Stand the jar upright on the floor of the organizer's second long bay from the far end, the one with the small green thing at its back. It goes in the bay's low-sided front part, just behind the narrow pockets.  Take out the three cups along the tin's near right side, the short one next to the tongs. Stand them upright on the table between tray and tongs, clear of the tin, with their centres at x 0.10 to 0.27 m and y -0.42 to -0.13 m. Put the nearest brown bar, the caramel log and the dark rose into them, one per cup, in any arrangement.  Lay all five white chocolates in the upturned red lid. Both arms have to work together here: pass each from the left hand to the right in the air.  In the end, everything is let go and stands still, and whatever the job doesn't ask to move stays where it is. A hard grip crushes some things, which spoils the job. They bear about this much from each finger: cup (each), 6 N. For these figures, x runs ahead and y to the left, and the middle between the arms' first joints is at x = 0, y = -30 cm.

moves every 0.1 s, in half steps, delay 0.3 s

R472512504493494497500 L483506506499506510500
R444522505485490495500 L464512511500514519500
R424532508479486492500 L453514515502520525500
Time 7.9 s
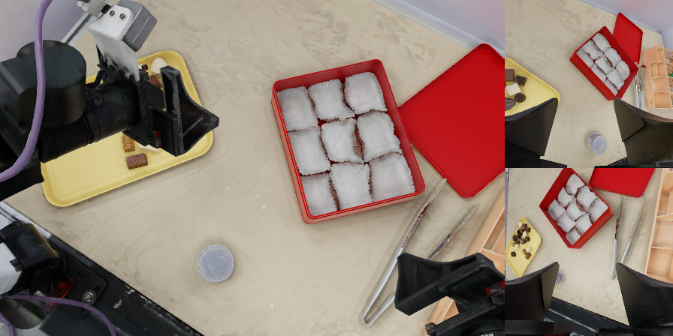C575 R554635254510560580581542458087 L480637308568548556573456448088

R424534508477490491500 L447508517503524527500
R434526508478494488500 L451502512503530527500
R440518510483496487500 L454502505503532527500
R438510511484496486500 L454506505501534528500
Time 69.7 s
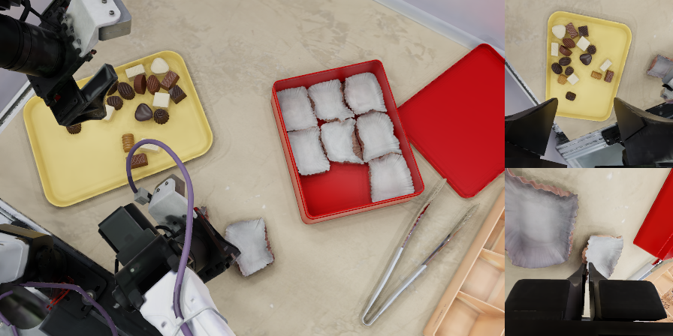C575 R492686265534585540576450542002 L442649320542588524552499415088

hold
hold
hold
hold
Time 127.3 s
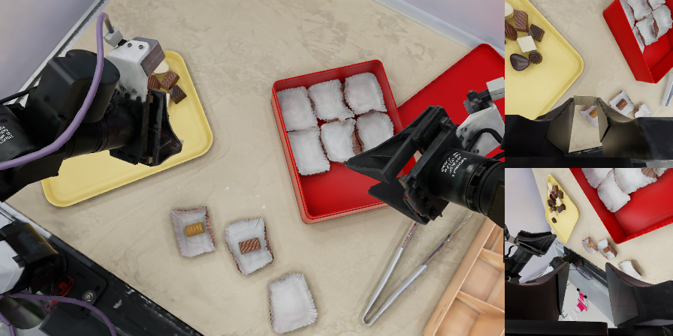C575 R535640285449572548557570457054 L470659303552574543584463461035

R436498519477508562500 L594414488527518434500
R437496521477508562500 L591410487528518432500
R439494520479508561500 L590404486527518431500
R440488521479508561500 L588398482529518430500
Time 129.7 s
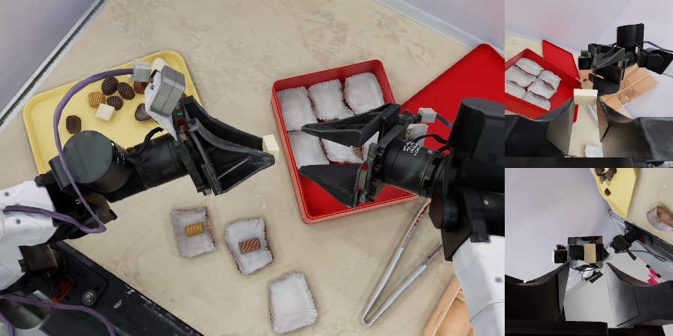C575 R517637293420538546498575434054 L505636293594490534520436426035

L502492499
hold
hold
hold
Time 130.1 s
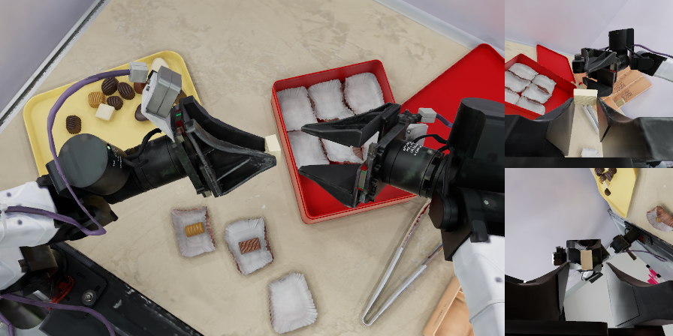C575 R517637293420538546498575434054 L505633292593486533517436425035

hold
L516502499
L529504498
L529502498
L529486505502496496500
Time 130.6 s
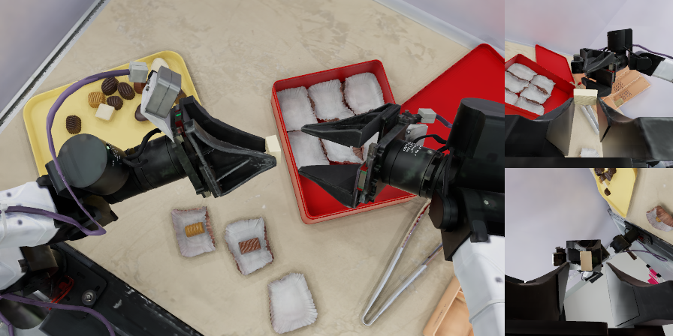C575 R517637293420538546498575434054 L505633292594486532516436425035

L526472515506494491500
L527470516506492491500
L524474516505494492500
L520476513505494492500
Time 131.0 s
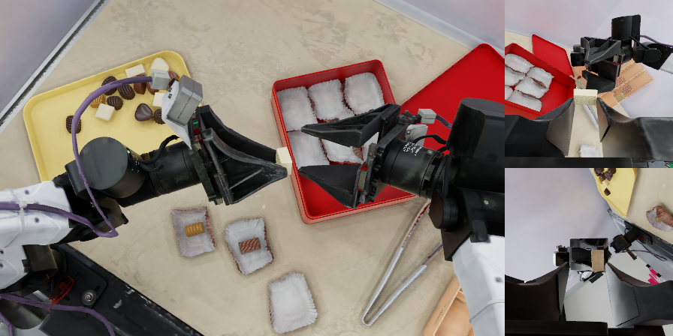C575 R517637293420538546498575434054 L509638290595490529516435426035

L519474514505494492500
L520476513506492494500
L520476513506494494500
L515476512506494494500
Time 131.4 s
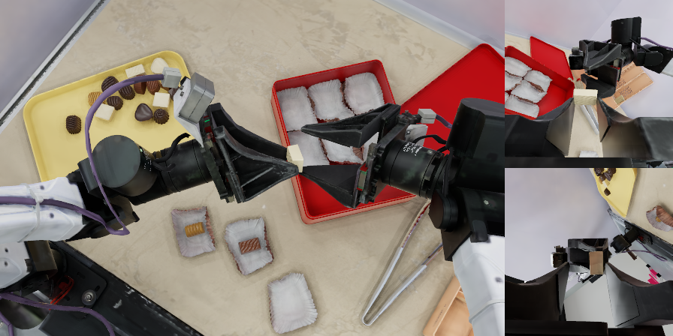C575 R517637293420538546498575434054 L513637290595489529515435426035

L509478514506492494500
L503478512506492494500
L503478512506494494500
L503480512504494495500
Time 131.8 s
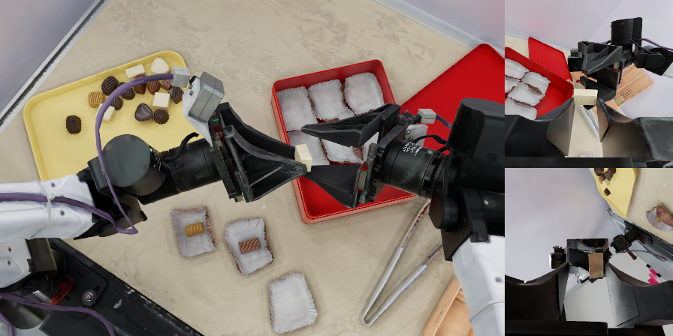C575 R517637293420538546498575434054 L515637291595489529515435426035

L503480512505494497500
L502482511505494497500
L503488508503496498500
L500496504
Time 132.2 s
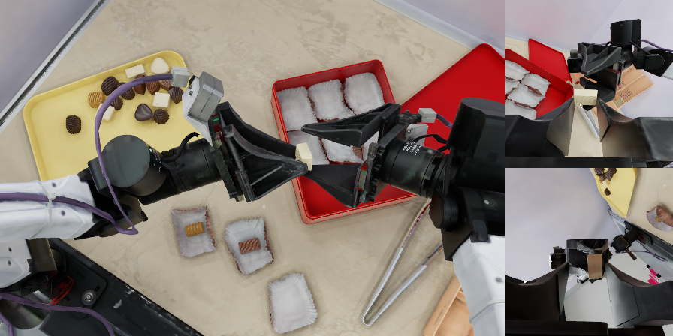C575 R517637293420538546498575434054 L515636291595488530515435426035

hold
hold
hold
R499500498500500500460
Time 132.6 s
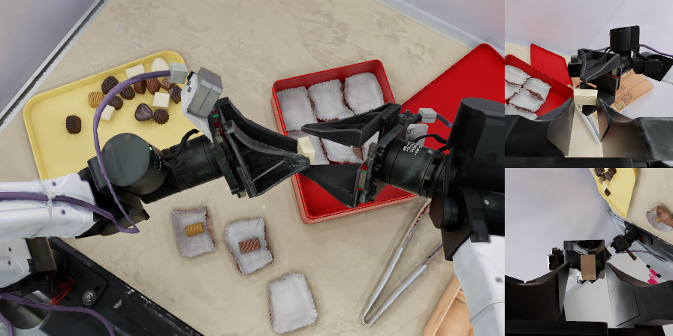C575 R517637293420538546498575434054 L516635292594486532516436425035

R500500500500500500460
R500500500500500500471
R500500500500500500493
R500500500500500500493
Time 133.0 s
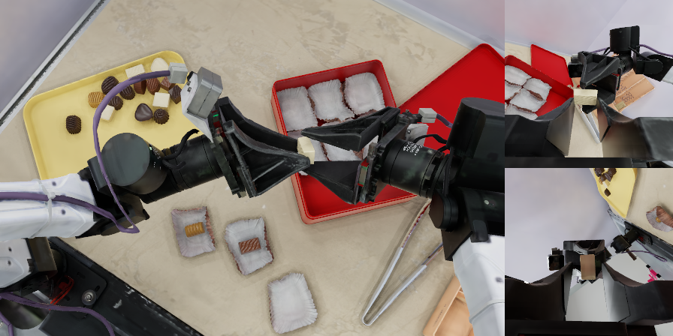C575 R517637293420538546498575434032 L516635292594486532516436425035

R499500498500500500493
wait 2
L499500498500500500514
L499500498500500500514
L499500498500500500512
hold
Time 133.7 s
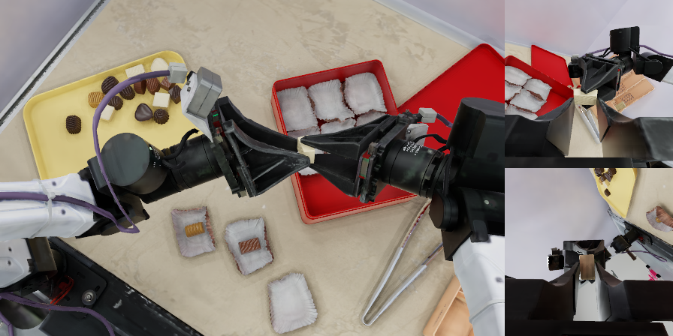C575 R517637293420539546498575434021 L516635292594486532516436425035

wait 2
L470500498
L440498498499498503500
L436500496
R524506508503498486490 L425522509495494518500
R548512517507496470490 L429552523490492532500
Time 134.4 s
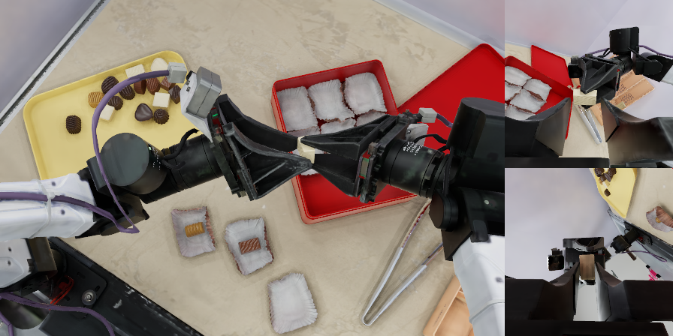C575 R517637293420539546498575434021 L515634292593485532516436425047

R549512518507496470504 L443574522487494539500
R562524520506496465500 L439588527485492547500
R571538515502498461500 L438600525482492554500
R562538513499498465500 L445598525482492549500
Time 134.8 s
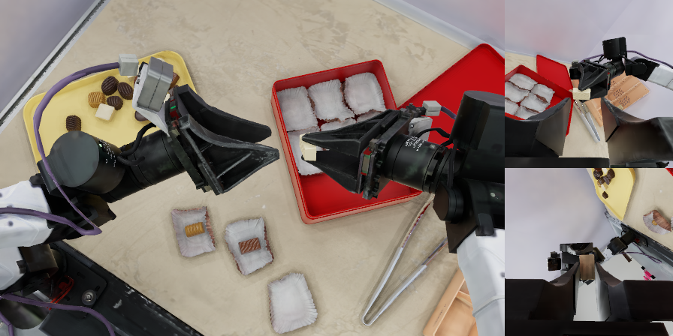C575 R518635294422542546504577437020 L504627294591482536518438424047

R568536514502496461500 L439588527482490549500
R571536512500496460500 L434580527482490549500
R564530512501496464500 L444568524484492543500
R571534512502496461500 L436560526484492543500
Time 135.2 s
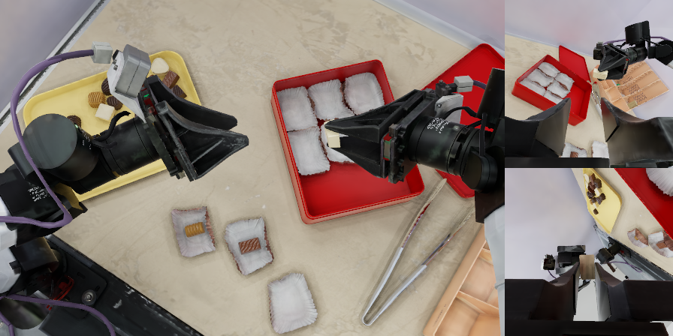C575 R526637298429552548518579441020 L495633299590499543533439428048

R575536510500496460500 L432564524484492546500
R566530511501496464500 L440560521483494541500
R571532512502496461500 L435558520484492543500
R576534511501496457500 L431560518483492544500
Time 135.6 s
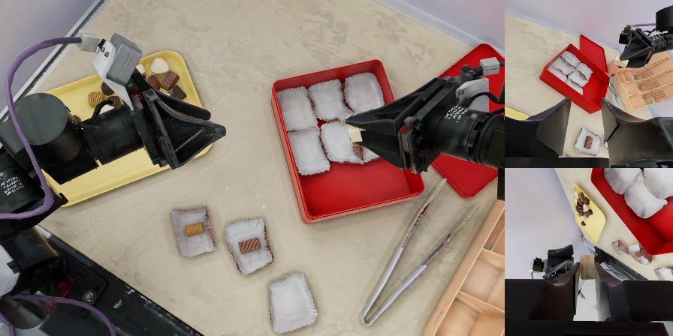C575 R534639301438562548533576445020 L486639305585516550549443434048

R567530509501496464500 L439554515486494537500
R573536506502496461500 L432554519484492538500
R575544500500498460500 L427560520483492541500
R568538500501498464500 L437554516483492537500
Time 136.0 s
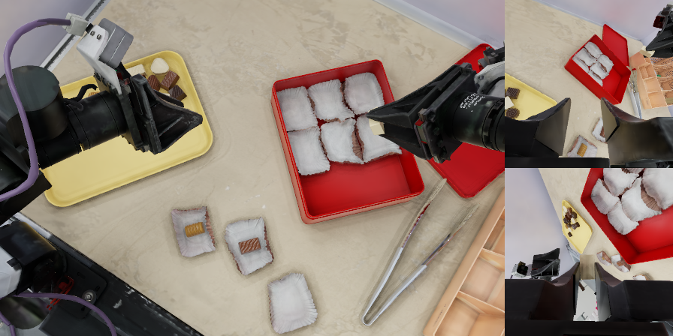C575 R543641305449570550548571449020 L477643311577532555563450440048

R574536505503498460500 L432552519484492538500
R580536511506496456500 L429554519482490540500
R571532512506498461500 L435548517485490536500
R580530518508498460500 L427548520484488538500
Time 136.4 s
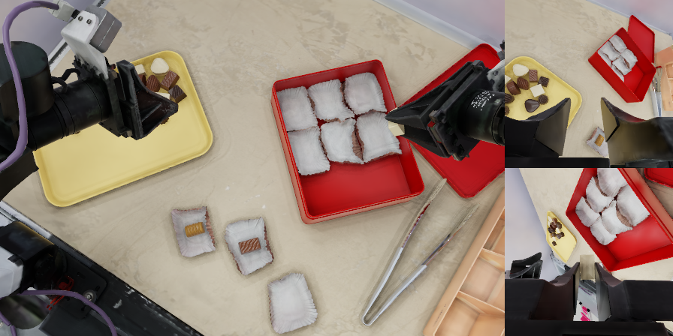C575 R550645305461577551561563451020 L468648316567545559574459447048

R586528524510496456500 L421550521485486540500
R576524523509498461500 L428544521485486536500
R585524529511498458500 L422546523486484537500
R590520533513498454500 L420548522485484540500
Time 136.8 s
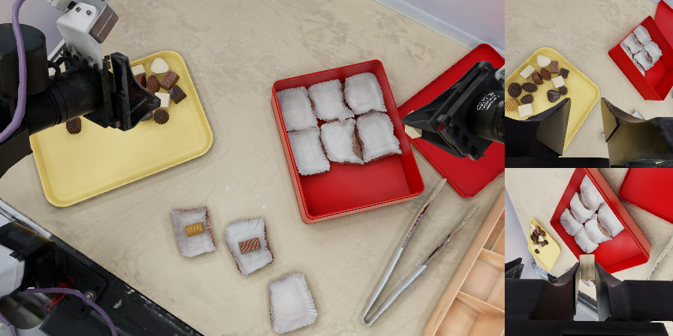C575 R558649306473581552572552455020 L459652321556557560582469452048

R581516531512498459500 L427540520486486535500
R588518534512498455500 L422542523486486537500
R594524537511498453500 L418544523485484540500
R582522533509498459500 L428538517486486535500
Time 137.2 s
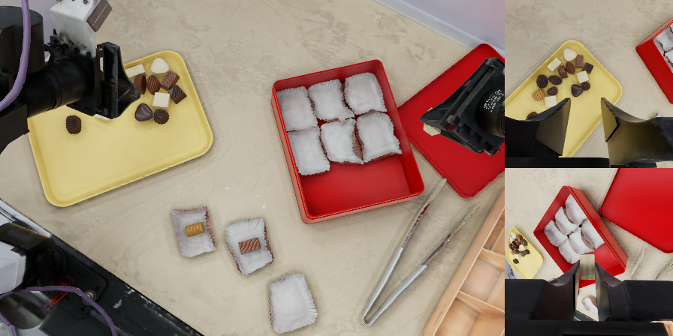C575 R566651308487583555582541459020 L450657326542567561590481460048

R593520538510498456500 L435550510480488532500
R599518541512498452500 L443562503476490529500
R604526548512498452500 L455580496467492526500
R604532553512500452500 L464594487462494522500
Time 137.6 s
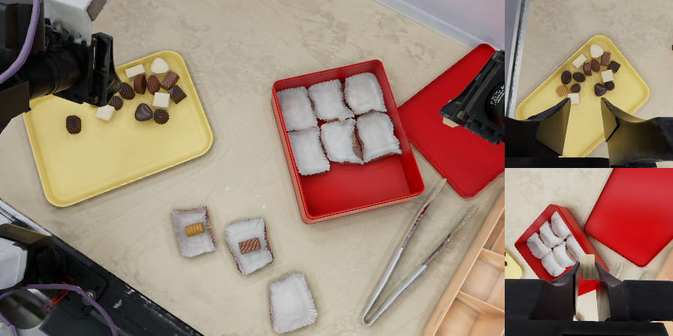C575 R574653312499581558589527463020 L441662331527575561594494466048

R597548552510500460500 L475568483469496515500
R587560552508500467500 L480538484479496508500
R572568547506502475500 L484512486489496505500
R560568538504504483500 L485504488492496503500
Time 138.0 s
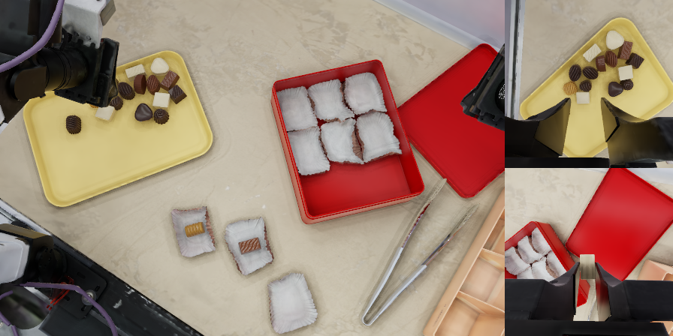C575 R584656318513577563594511467020 L437673332517584551595500468048

R549556533506504487500 L484506486490496504500
R541532524506504491500 L483508485490496504500
R539526520506504491500 L486508485490496504500
R536528515506506494500 L490508488492498503500
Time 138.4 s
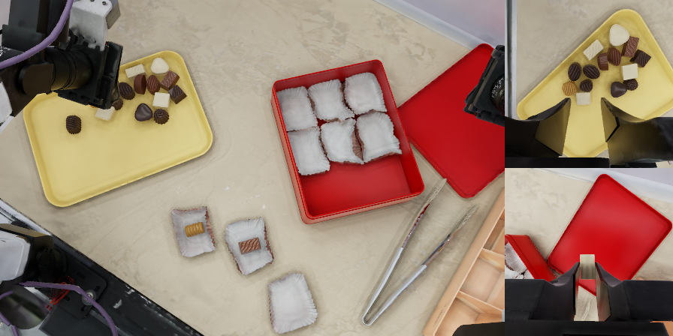C575 R590666323518575563595503469020 L436675332516586548595501468048

R536532515504506495500 L496506490
R534536512502506496500 L498504497
R534538509501506494500
R532534510502506496500
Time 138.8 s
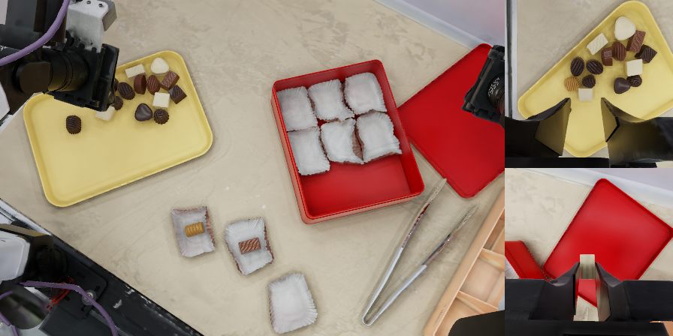C575 R592669326519574565595502469020 L435675331514588546595501469048

R532528510504504495500
R531530509502504496500
R529528505502504496500
R528524503501504497500
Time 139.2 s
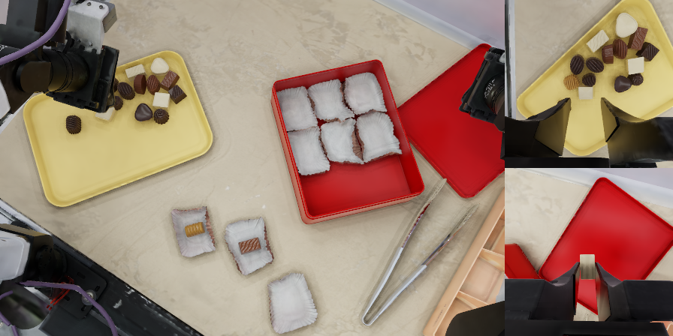C575 R593673327520574565595502469020 L434676330514589544595501469048

R525520503
R525516503
R525514503502504496500
R525510503502504496500
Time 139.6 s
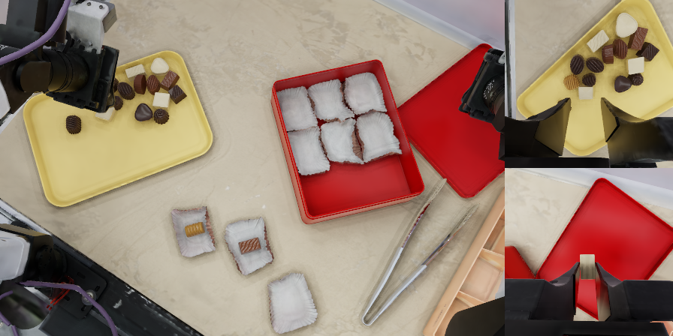C575 R593674328520573565595502469020 L434676330514589544595501469048

R523508502
R517510501
R507508500
hold
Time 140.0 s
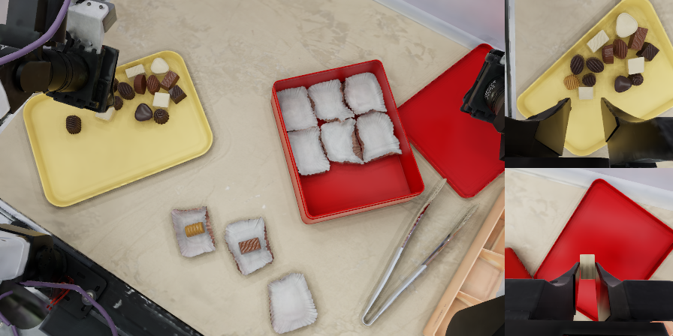C575 R595675328521573565595502468020 L434676330514589544595501469048

R498496501
R497496499
R496498500
R496498500
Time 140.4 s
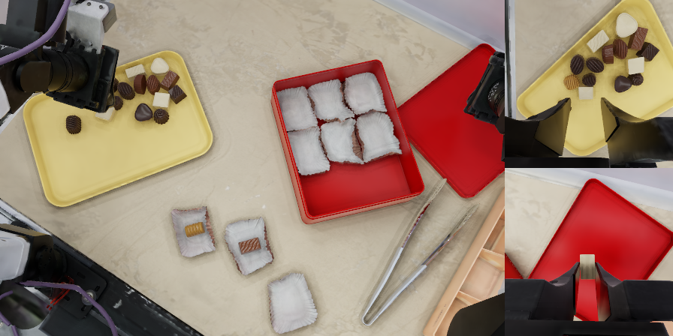C575 R597677328522573565594501467020 L434676330514589544595501469048

R496498500
R496498500
R497498499
hold
R502516499 L499516498494500502500
R505532497 L497534495488500503500
R503532498 L496532493488500503500
R503528501 L495532492488500503500
R504518507 L496526490490500504500
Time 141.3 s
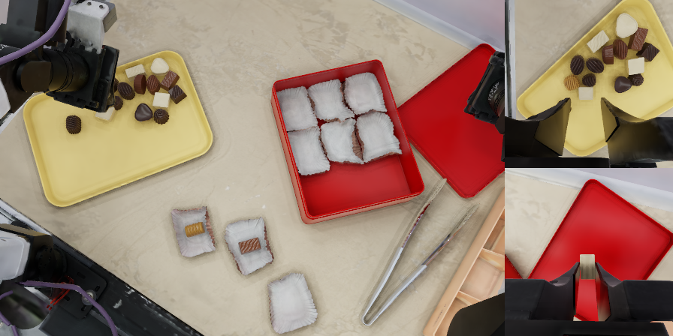C575 R597677328522573565594501467020 L434676330513589544595501469048

R504520507 L497530488488500503500
R505522504 L497532488488500503500
R504518502 L497524488490500504500
R505514504 L498518489492500503500
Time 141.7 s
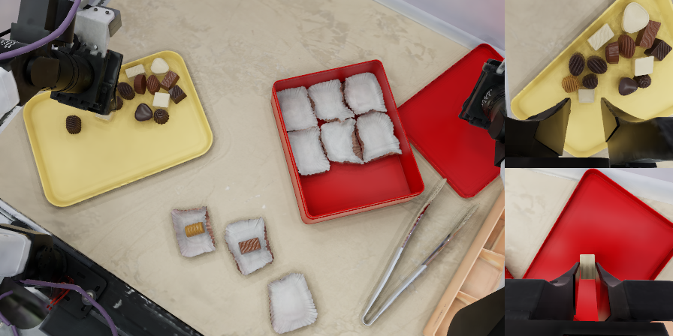C575 R597682327522573564594500467020 L434681330512592538595500470048

R504520502 L497518488492500503500
R503520501 L497518488492500503500
R503524501 L499520487492500503500
R503526501 L498520485492500503500
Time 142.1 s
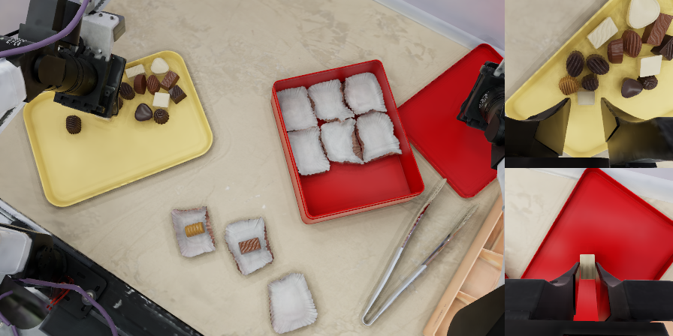C575 R597683328523573565594500467020 L433684329511593534595500470048

R503522501 L497518488492500503500
R502520499 L499514487492500503500
R502518499 L499512487494500502500
R502516499 L497508488
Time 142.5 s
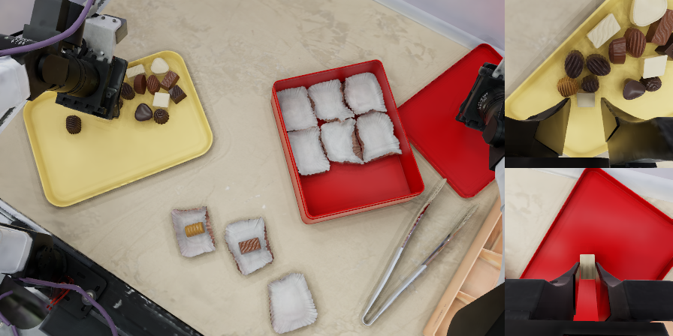C575 R597685328523572565594500467020 L433686329510594532595500470048

R503514501 L498506489
R502514499 L498506489
R502514499 L498506489
R502510499 L498506489
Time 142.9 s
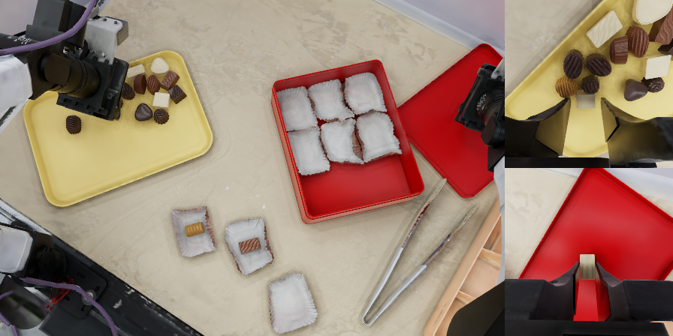C575 R597685328523572565594500467020 L433687328510595531595500470048

R502504499 L498506489
L498506489
L498506489
R502496499 L498506489
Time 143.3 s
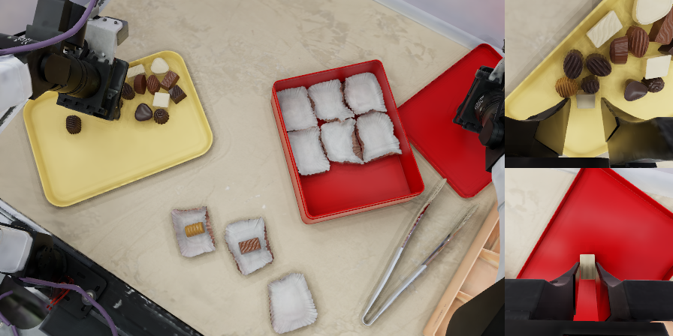C575 R597687328523573565594500467020 L433687328510595531595500470048

L498504489
L500502493
R498496501 L500500496
R498494501
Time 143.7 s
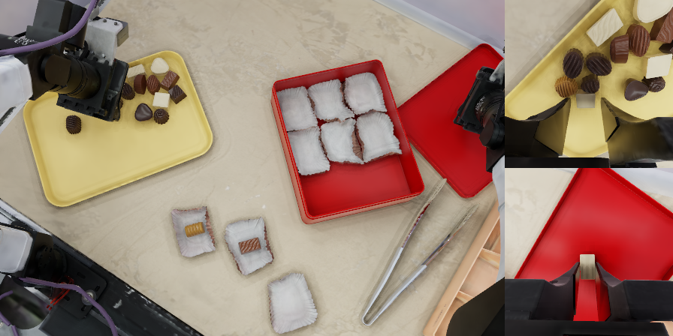C575 R598688328523573565594500467020 L433688328510595530595500470048

R498494501
R499494503
R499494503
R499494503
R499494503
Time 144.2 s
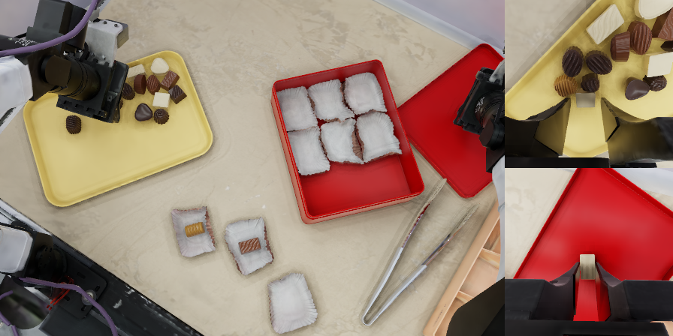C575 R598688327523573565594500467020 L433688327510595529595500470048

R499494503
R498494501
R499494503
R499496503
R498496501
R499496503500500500515 L501500502500500500473
R498496501500500500515 L501500502500500500473
R499496503500500500513 L501500502500500500481
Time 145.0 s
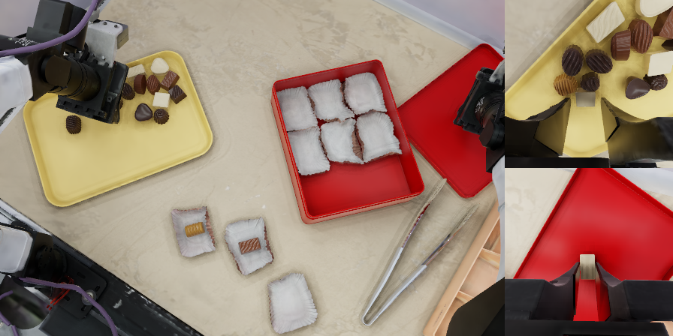C575 R598688327523573565594500467020 L433688327509595529595500470048

R500498500 L501500502500500500495
L501500502500500500495
L501500502500500500495
R498504497 L500500500500500500505
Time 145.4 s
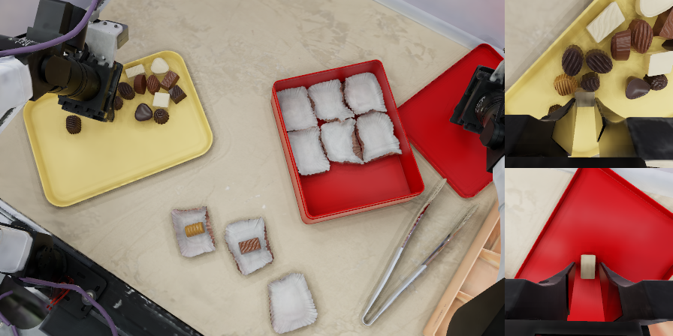C575 R598687328523573565594500467034 L433688327509595529595500470027

R494474490 L500470500
R490444485 L500440500
R486416478 L503412501
R484384475 L506392506507500496500
R476368473507502503526 L518398495508502490500
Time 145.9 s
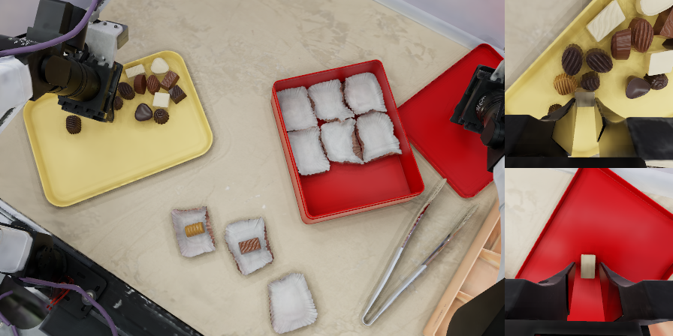C575 R598688327523573564594500467035 L433687326509596528595500470027

R466368469506502510526 L528412480507504484500
R446398463501504523518 L548430467506508472500
R427432456495506536500 L570438461509510461500
R408456452490506549500 L586442460512512452500
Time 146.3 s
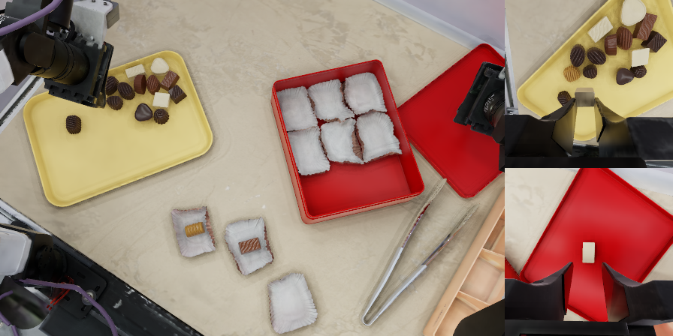C575 R596677323522575563594500467051 L433674328510594531595500469027

R396464447489506554500 L595448456514512447500
R414464462493506542500 L575470465507510458500
R413458463494506544500 L579470471510510456500
R409458461492506548500 L585464477515510453500
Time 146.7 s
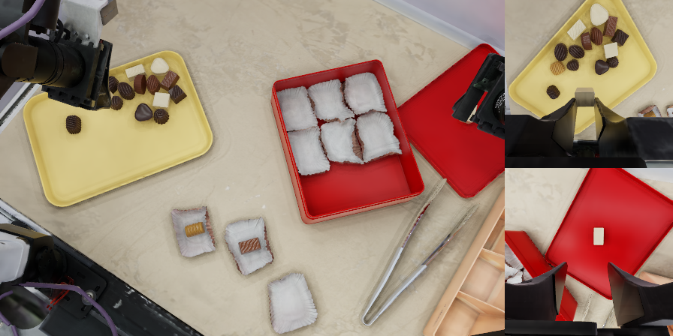C575 R589669318513579561592512464060 L441665323524590536593489465027

R427468466492504540500 L572468483513508461500
R418466464492506543500 L578456481516510454500
R412458466491506546500 L585450484518510451500
R425458471496504538500 L571464486514510458500
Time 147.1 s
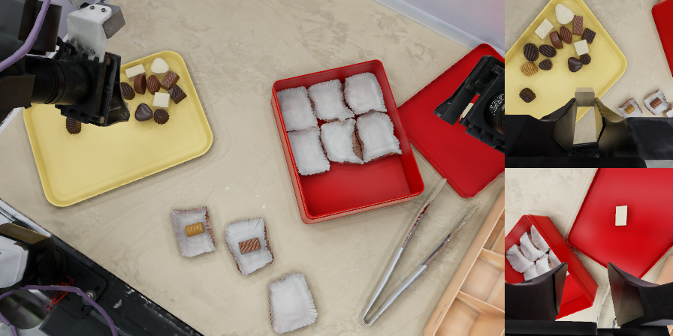C575 R579665314500582557587528461060 L449662316540584537588475460027

R417450470493504542500 L580456480516512454500
R413446470494504546500 L585448482518510451500
R426456473494504539500 L571458486516510457500
R420450475493504545500 L580448480518512453500
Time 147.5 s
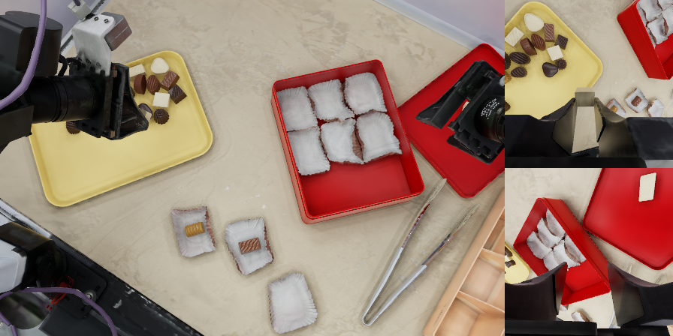C575 R571663311487583554580541457060 L458658312554574540582464456027

R415442473492506548500 L582440484520510449500
R428448477494504539500 L570450487517508459500
R420440477493504542500 L577444480518512453500
R415434478494504546500 L579434483520510449500
